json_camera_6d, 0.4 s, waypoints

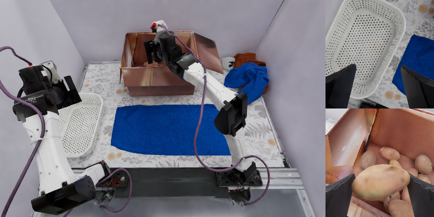R -36 -270 806, -43 -58 69, 89 -39 22, 74. L -376 -33 671, -27 -23 94, 92 -35 18, 69. Camera 852, -2 -51 -86
{"right": {"position": [-0.036, -0.270, 0.806], "rotation": [-0.145, -0.715, -0.684, 0.892, -0.393, 0.222], "gripper": 0.074}, "left": {"position": [-0.376, -0.033, 0.671], "rotation": [-0.284, -0.910, -0.302, 0.920, -0.347, 0.183], "gripper": 0.069}}

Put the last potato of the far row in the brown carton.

{"right": {"position": [-0.034, -0.286, 0.822], "rotation": [-0.127, -0.688, -0.715, 0.873, -0.419, 0.248], "gripper": 0.033}, "left": {"position": [-0.375, -0.033, 0.670], "rotation": [-0.283, -0.911, -0.301, 0.920, -0.347, 0.183], "gripper": 0.069}}
